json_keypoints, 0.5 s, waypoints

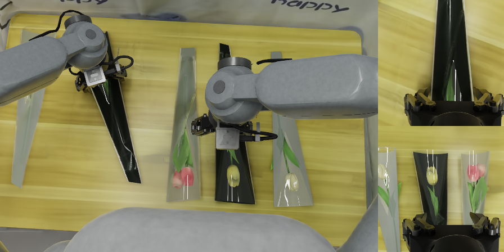R 329 -92 142, 0 -1 -100, -4 100 -1, 89. L 478 217 9, -1 0 -100, -36 93 1, 89. Camera 107 -29 1122, 24 1 -97, 5 -100 0
{"right": {"points": [329.0, -90.9, 261.9, 331.0, -146.1, 142.3, 326.9, -37.6, 141.5]}, "left": {"points": [478.8, 216.7, 129.0, 458.4, 267.8, 9.3, 497.6, 166.3, 8.7]}}

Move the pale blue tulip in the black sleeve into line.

{"right": {"points": [330.9, -137.2, 293.9, 333.2, -192.4, 174.2, 330.5, -83.0, 173.7]}, "left": {"points": [479.6, 217.0, 128.3, 461.7, 262.2, 8.5, 496.4, 172.3, 8.2]}}
